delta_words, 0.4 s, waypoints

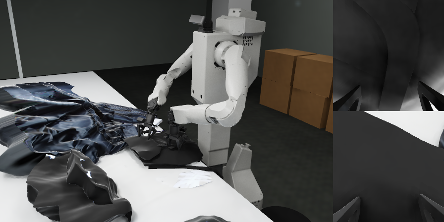R -142 821 1776, -30 85 -44, -82 0 58, 71. L 48 850 1695, 1 100 1, 79 0 -61, 71. Camera 927, 0 34 94, 100 0 0

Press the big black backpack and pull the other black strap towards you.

R down 13 away 8 tipaway 1 tipright 1 open 1 L left 4 down 4 tipleft 1 open 1
